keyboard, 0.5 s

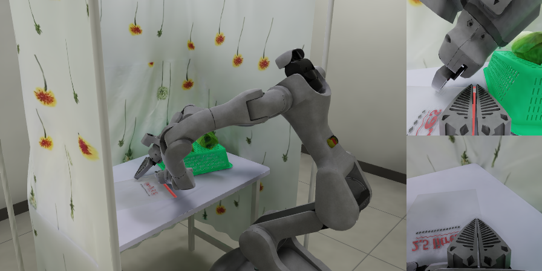R -314 837 1725, -62 76 -20, -31 0 95, 0. L -220 839 1768, -44 33 83, 88 0 47, 9. Camera 857, 0 34 94, 100 0 0

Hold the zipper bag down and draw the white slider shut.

L> d12 s25 x5
